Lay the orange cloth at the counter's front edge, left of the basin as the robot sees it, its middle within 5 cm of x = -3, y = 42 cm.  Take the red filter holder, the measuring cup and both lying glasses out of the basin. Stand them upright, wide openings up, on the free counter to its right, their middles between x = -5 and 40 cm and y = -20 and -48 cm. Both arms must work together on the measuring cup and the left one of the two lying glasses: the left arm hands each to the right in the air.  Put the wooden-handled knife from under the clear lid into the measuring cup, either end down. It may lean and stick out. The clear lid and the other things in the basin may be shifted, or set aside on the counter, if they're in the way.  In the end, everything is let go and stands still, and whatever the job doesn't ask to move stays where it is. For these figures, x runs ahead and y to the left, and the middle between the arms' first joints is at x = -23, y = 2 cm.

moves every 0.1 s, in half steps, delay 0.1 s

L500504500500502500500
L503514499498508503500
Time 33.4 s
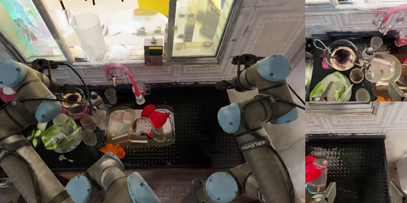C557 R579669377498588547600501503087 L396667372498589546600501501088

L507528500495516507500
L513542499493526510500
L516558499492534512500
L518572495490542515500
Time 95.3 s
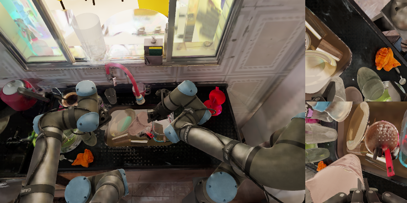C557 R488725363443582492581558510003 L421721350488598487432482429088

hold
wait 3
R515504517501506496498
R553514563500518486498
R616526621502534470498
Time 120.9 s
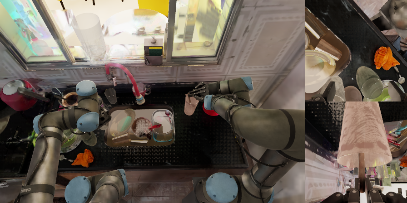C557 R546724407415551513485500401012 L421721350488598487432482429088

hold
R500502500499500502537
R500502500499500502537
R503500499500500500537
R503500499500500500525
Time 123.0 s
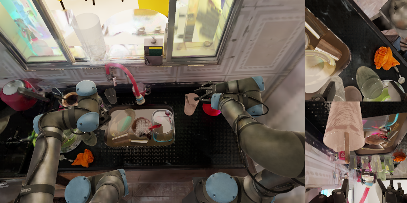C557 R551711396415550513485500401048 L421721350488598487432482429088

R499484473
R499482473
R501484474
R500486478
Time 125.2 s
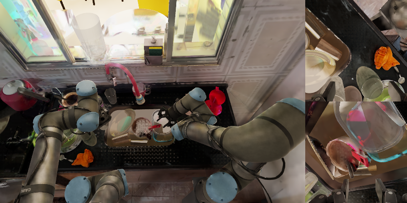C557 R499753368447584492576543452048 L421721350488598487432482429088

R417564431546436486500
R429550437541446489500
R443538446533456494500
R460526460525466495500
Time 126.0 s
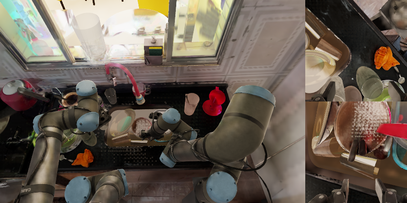C557 R482765354457590500590543507048 L421721350488598487432482429088

hold
hold
R497510501500500500511
R494520501500500500511
R493528500500500500511
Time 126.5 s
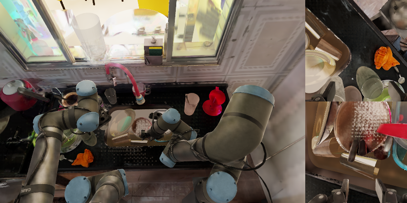C557 R482766354457590500590543507059 L421721350488598487432482429088

R491528499
R491528499
R491528499
R490528500
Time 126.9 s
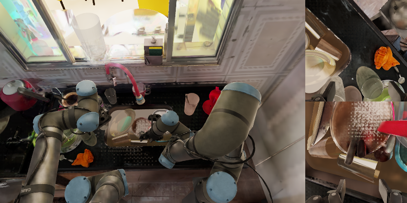C557 R480771353457590500590543507059 L421721350488598487432482429088

R490528500
R493518500
R494516501
R493516500
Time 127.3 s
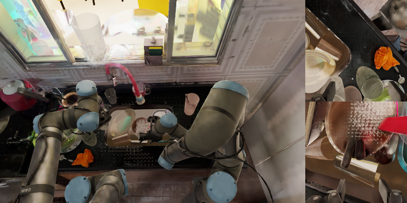C557 R479775353457590500590543507059 L421721350488598487432482429088

R494516501
R493514500
R492514502
R492516502
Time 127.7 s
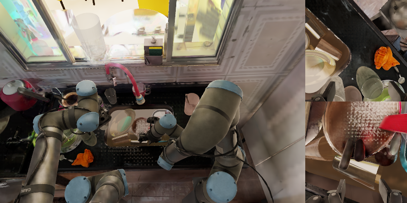C557 R478778353457590500590543507059 L421721350488598487432482429088

R493514503
R494512501
R493512500
R493510500
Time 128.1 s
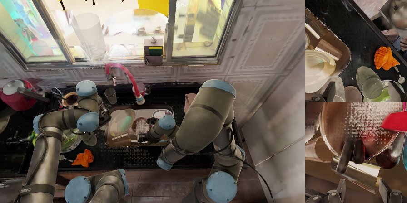C557 R477781353457590500590543507059 L421721350488598487432482429088

R493510503
R494508501
R494508501
R496504499
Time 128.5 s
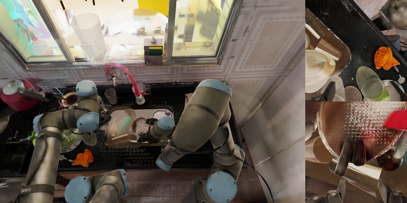C557 R476782353457590500590543507059 L421721350488598487432482429088

R496506502
R496504502
R496506502
R497504501
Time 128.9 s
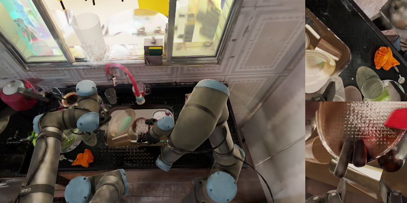C557 R476783353457590500590543507059 L421721350488598487432482429088

R496506499
R496506499
R496504502
R496504502
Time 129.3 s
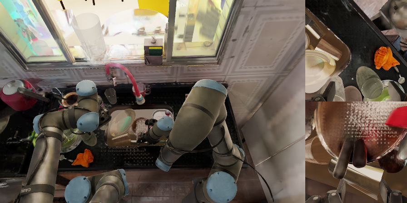C557 R475784353457590500590543507059 L421721350488598487432482429088

R496504502
R497506501
R497504501
R497504501
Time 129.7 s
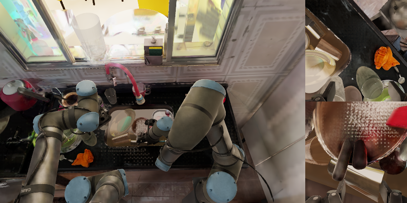C557 R475785353457590500590543507059 L421721350488598487432482429088

R497504501500502500460
R494504501500502500460
R497502501500502500460
R497502501500500500460
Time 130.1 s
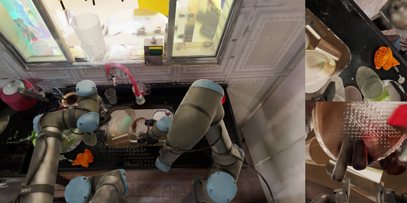C557 R474785354456590500590544506041 L421721350488598487432482429088

R503500499500500500460
R503502499500500500460
R504500498500500500460
hold
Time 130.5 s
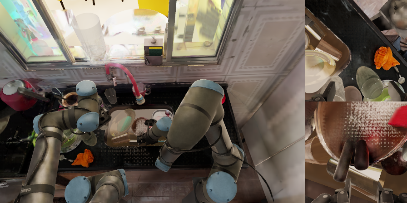C557 R474785353456590500590544506040 L421721350488598487432482429088

hold
hold
hold
R500494500499498497490
R498486499499496497490
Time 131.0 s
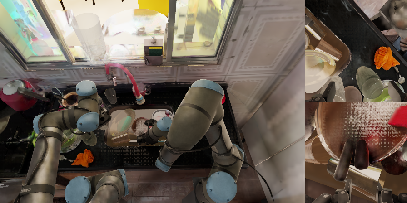C557 R474785353456590500590544506039 L421721350488598487432482429088

R497478498499494497490
R494476498500494500463
R494474498500492500466
R497472498500492500470
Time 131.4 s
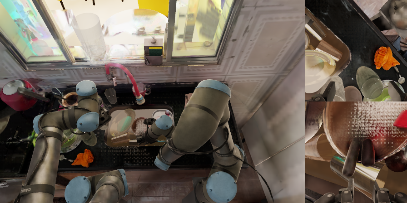C557 R474781353457590498590543510028 L421721350488598487432482429088

R499470497500492500472
R501470498500492500475
R503470499500492500478
R504470498500492500481
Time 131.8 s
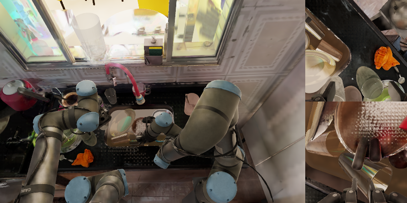C557 R474776352457590495589543515017 L421721350488598487432482429088

R506470499499494497483
R506470499498494496486
R510470500499496494489
R510470500499498494493
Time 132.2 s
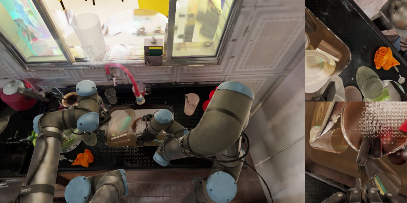C557 R475771352459591493589541517007 L421721350488598487432482429088

R511470498498500492493
R510470500497500491494
R512470501497500491494
R512470501497500491494
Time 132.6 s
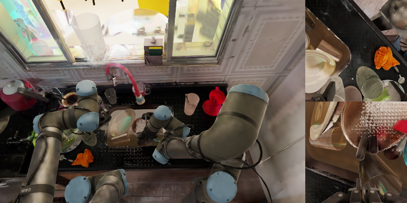C557 R478766351465593491592536517007 L421721350488598487432482429088

R512470501497500491494
R512470501497500491494
R512470501497500491494
R512470501496500488494
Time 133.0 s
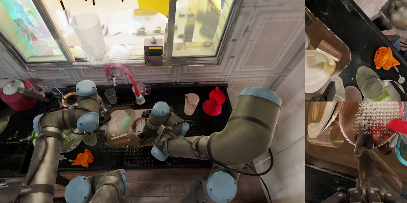C557 R480761351471595489594530516007 L421721350488598487432482429088

R510470500496500488494
R510470500496502488494
R509470497496502488494
R507468497495502487494
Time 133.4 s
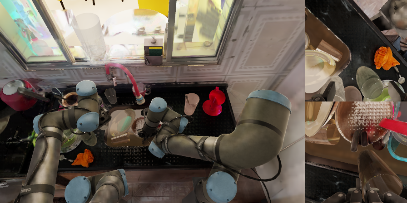C557 R483756351479597486596523515007 L421721350488598487432482429088

R507468497495502487494
R507468497495504487494
R507468497495504487494
R505468496495504487494
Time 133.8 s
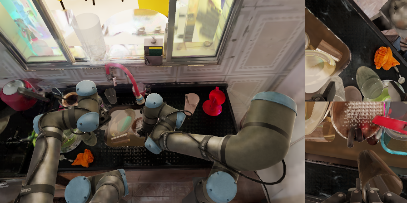C557 R484751350488598483598514512007 L421721350488598487432482429088

R505468496496504485494
R505468496496504485494
R505468496496502485494
R507468497495502487494
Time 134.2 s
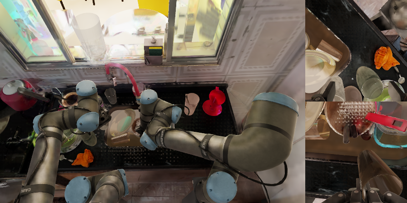C557 R485746349497598480599505510007 L421721350488598487432482429088

R505470496495502487494
R504474498496504488494
R503486499497502493494
R500494500
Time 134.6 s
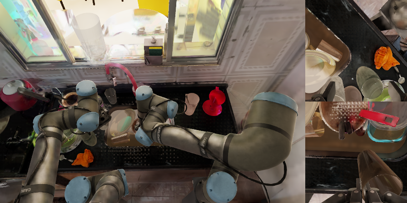C557 R486741349504597477600498508007 L421721350488598487432482429088

hold
hold
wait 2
R514498507
R556496529503500499494
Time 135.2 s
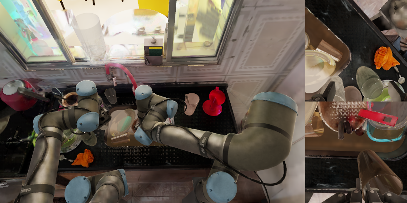C557 R487741349504597477600498508007 L421721350488598487432482429088

R619492553
R682488567506502499494
R730486561505502496494
R762488539505502496494
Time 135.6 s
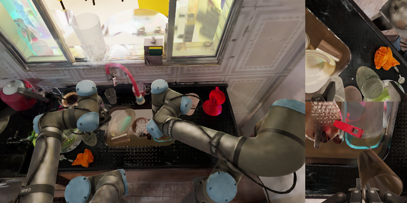C557 R515739359504598479600497507007 L421721350488598487432482429088

R775492507503500495494
R773496469501500496494
R753500439499498494494
R720504416496500495494
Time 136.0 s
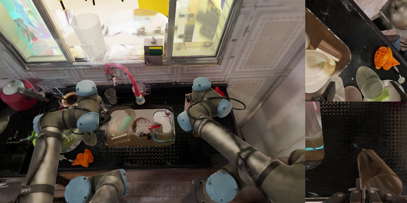C557 R564738356507598480600494507007 L421721350488598487432482429088

R676506410495500497494
R629508419
R576506446497498498494
R533504474
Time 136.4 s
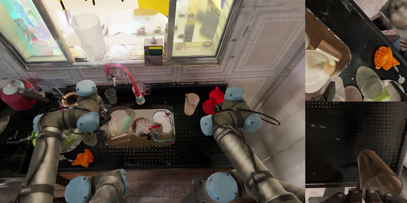C557 R591740342509597477599493508007 L421721350488598487432482429088

R509500494
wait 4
R500506500
R500512500
R500516500
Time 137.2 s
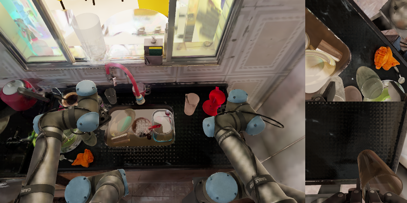C557 R592740341510597477599492508007 L421721350488598487432482429088

R500514500
R501512498
R501512498501500498494
R501512498
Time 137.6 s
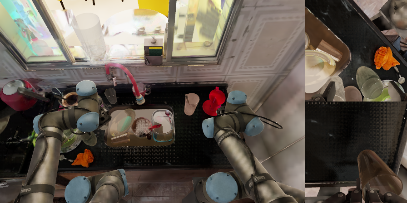C557 R592742341510597477599492508007 L421721350488598487432482429088

R500510500
R500508500
R500508500
R500508500
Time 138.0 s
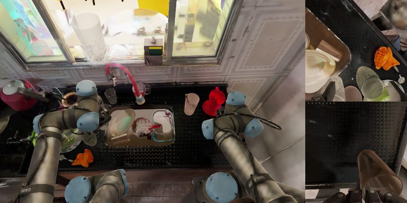C557 R592744341511597477599491508007 L421721350488598487432482429088

R500508500
R500506500
R499506497
R499506497
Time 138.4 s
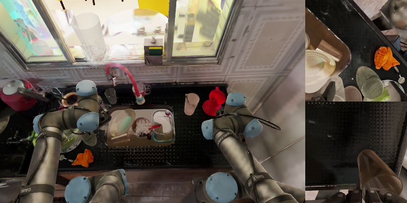C557 R592745342511597477599491508007 L421721350488598487432482429088

R501508498
R500506500
R500506500
R500506500
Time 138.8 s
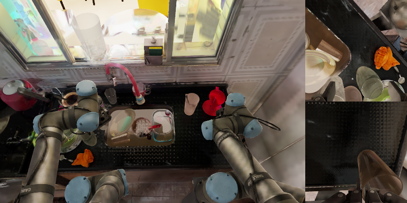C557 R592746341511597477599491508007 L421721350488598487432482429088

R500506500
R500508500
R498508499
R500506500
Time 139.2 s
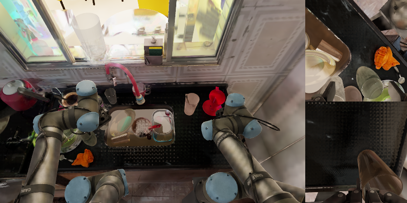C557 R592747342511597477599491508007 L421721350488598487432482429088

hold
hold
hold
hold
R500500500499500497539
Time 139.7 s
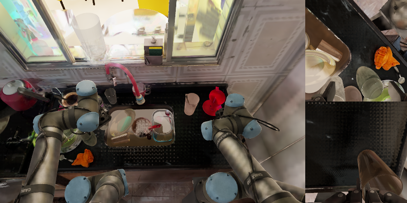C557 R592747342511597477599491508007 L421721350488598487432482429088

R500500500499500497539
R499500497500500500539
R498500499499500502527
R499490502500500500515
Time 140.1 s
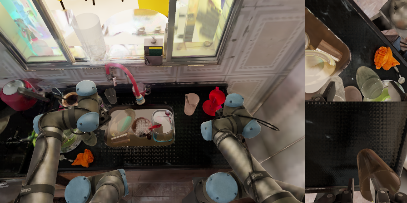C557 R592747341511597477599491508043 L421721350488598487432482429088

R498482506
R498474506
R495474507
R495472507
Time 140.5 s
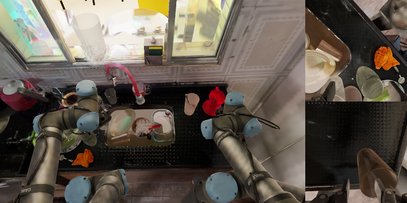C557 R591744342512597477599490508046 L421721350488598487432482429088

R497472508
R498472506
R497474505
R498472503500500500534
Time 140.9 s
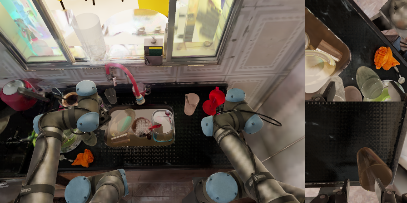C557 R591739343512597477599490508046 L421721350488598487432482429088

R498472503500500500534
R499472502502500501534
R499472502502500501521
R500474500500500500509
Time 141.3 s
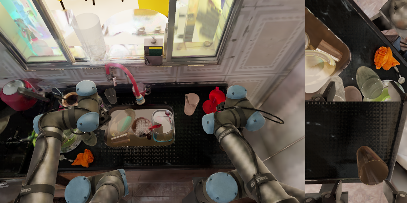C557 R591734344511597477599490508081 L421721350488598487432482429088

R500478500
R500488500
R499494502
hold
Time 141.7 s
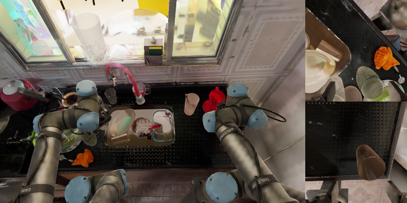C557 R591732344512597477599490508080 L421721350488598487432482429088

hold
L501504503
L504516512501504503500
L507532525503510507500
L513552533503514509500
L521566541505518513500
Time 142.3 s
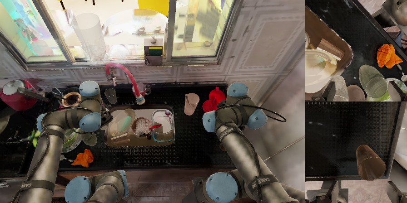C557 R591731344512597477599490508080 L422726354484598490429481432088

L530578545506520516500
L538586543508524517500
L547594537509526518500
L554596527512528518500
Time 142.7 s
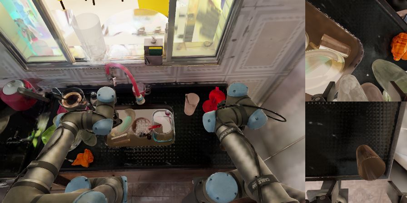C557 R591731344512597477599490508080 L429741362473596497422477441088

L561594517512526518500
L560590508513526516500
L560582498513526516500
L555574487514524515500
